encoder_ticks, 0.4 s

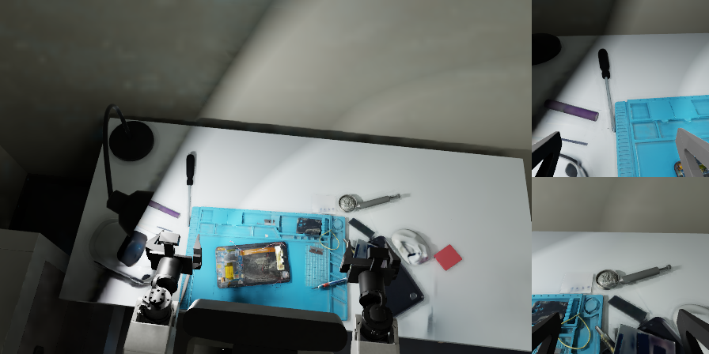R joints 30 -4 -2 126 -4 -25 1, 453 -237 161, 94 2 -34, 2 -100 0, 89. L joints -32 4 2 -125 4 27 1, 437 236 135, 91 -3 -40, -3 -100 -1, 89. Camera 70 -1 1326, 42 3 -91, 10 -99 2
2388,2004,2028,3476,2004,1760,2055,89,1687,2097,2067,628,2088,2352,2057,89

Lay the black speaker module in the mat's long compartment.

2346,1913,2013,3444,1990,1692,2155,77,1687,2095,2063,627,2086,2352,2055,89
